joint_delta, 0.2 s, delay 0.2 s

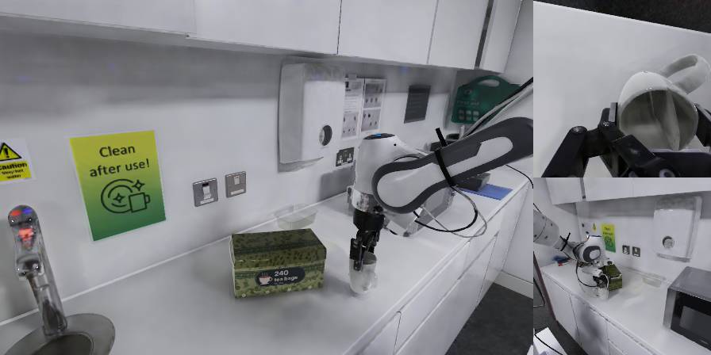R joints 12 -6 -5 -134 -1 128 -3, 489 60 104, 0 -3 -100, -19 98 -3, 71. Camera 148 650 552, 75 -58 -31, -61 -79 0

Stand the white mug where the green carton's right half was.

R473580464612529464267460
